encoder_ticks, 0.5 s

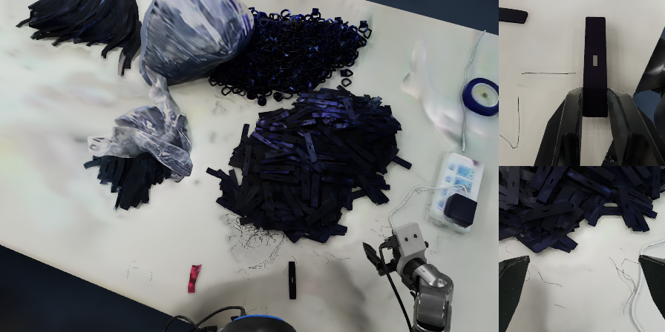R joints -15 -56 -34 -20 31 74 46, 290 -281 157, 72 29 -63, 35 -94 -2, 82. L joints -10 64 -55 -58 -22 40 -3, 87 -1 26, 12 -77 -63, -99 -16 -1, 18. Camera 67 25 993, 44 0 -90, 1 -100 1
1872,1411,1659,1821,2399,2895,2569,82,1935,2775,1417,1394,1797,2503,2009,18

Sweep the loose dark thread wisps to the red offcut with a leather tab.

1872,1411,1659,1821,2399,2895,2569,82,1932,2767,1393,1403,1816,2501,1998,13
